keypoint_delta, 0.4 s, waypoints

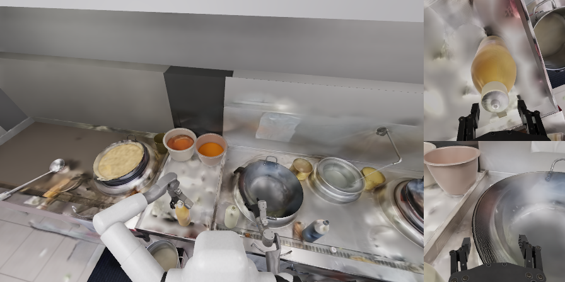R 268 1082 513, -13 26 96, 99 -1 14, 72. L -221 1063 484, 0 100 0, -54 -1 -84, 58. Camera 1324, 0 71 70, 100 0 0

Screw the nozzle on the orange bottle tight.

L518499491503500495498499508
